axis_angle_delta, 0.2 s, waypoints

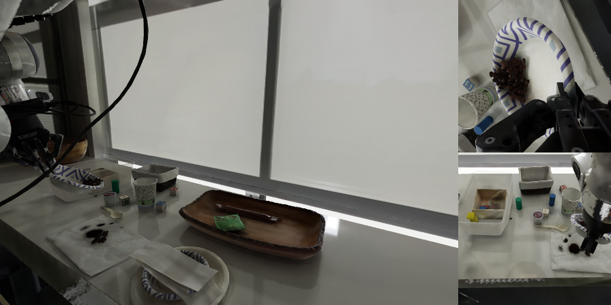R 249 242 228, 23 -19 -95, -82 49 -29, 10. Camera -7 -459 421, 84 49 -22, 50 -86 2

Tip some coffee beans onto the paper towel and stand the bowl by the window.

position: 5.1 -1.6 1.5; rotation: -0.07 -0.68 0.73 8.3; gripper: 1.0
